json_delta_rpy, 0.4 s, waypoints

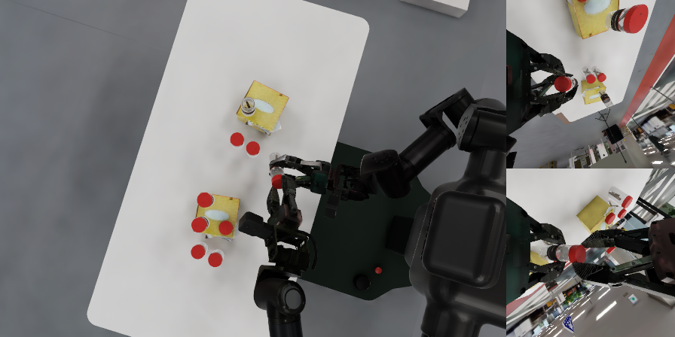R 411 -58 131, 97 11 -20, 22 -65 73, 38. L 382 -22 176, 27 -68 -68, -30 -73 61, 41. Camera 441 39 1372, 2 -6 -100, -95 -31 0

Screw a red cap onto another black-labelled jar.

{"right": {"position": {"x": 0.0, "y": 0.3, "z": 0.2}, "rotation": {"roll": 0.1, "pitch": 0.1, "yaw": 0.1}, "grip": 0.25}, "left": {"position": {"x": 3.5, "y": -4.3, "z": -8.1}, "rotation": {"roll": 0.5, "pitch": -0.5, "yaw": -0.3}, "grip": 0.38}}
